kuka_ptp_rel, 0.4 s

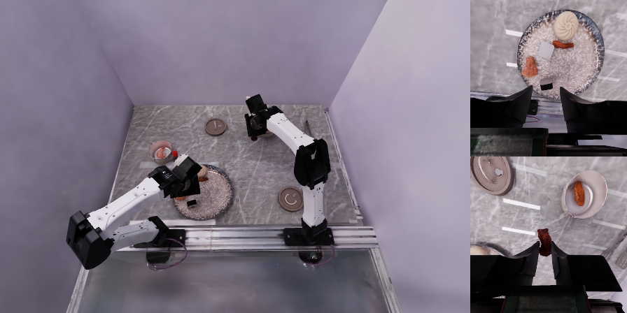R joints 27 119 105 -45 8 13, 448 -91 130, 51 11 -85, 21 -98 0, 26. L joints -42 60 47 -58 -19 -48, 165 191 117, 44 3 -90, 14 -99 4, 62. Camera -177 20 954, 52 -2 -86, -1 -100 2

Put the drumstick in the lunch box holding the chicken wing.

R: PTP_REL {A1 -4.10, A2 5.96, A3 7.79, A4 -1.23, A5 0.75, A6 0.68}
R: GRIP(19.4)
L: PTP_REL {A1 -5.59, A2 0.47, A3 -0.71, A4 -1.91, A5 -1.69, A6 -7.99}
L: GRIP(63.2)
